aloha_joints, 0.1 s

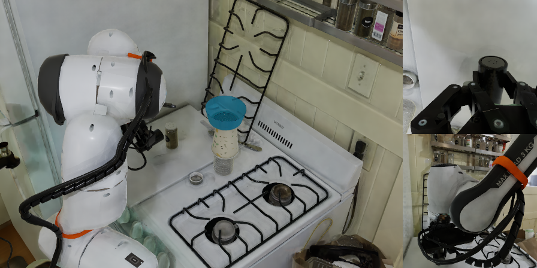R joints 12 11 29 -133 -27 150 66, 434 358 114, 22 0 -98, 6 100 1, 39. Camera -265 -505 1084, 57 51 -65, 67 -75 0
[0.209, 0.199, 0.505, -2.314, -0.479, 2.615, 1.145, 0.44]

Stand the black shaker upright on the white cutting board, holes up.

[0.187, 0.164, 0.524, -2.339, -0.428, 2.595, 1.091, 0.32]
